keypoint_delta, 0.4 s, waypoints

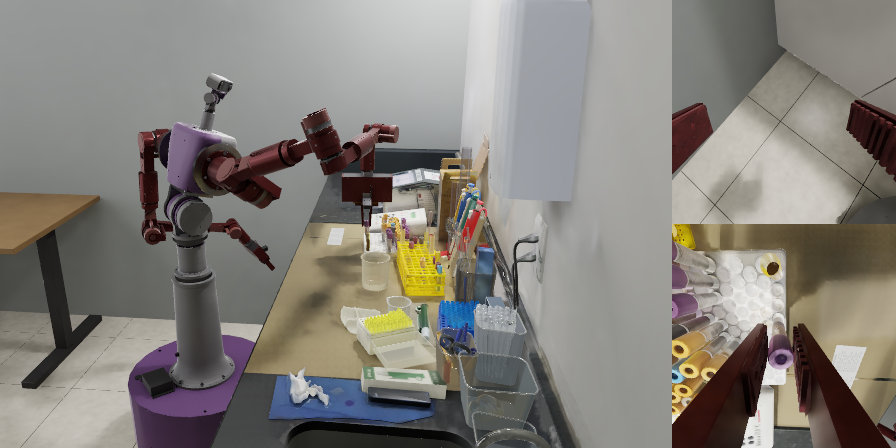R 99 657 1821, 0 100 0, -100 0 4, 15. L -332 1160 2617, 48 81 33, 55 2 -84, 92. Base. Head -42 33. Camera 762, 0 34 94, 100 0 0

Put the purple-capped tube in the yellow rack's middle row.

R504435494494500501507500500 L500500500500500500500500500 B500500500 E500499
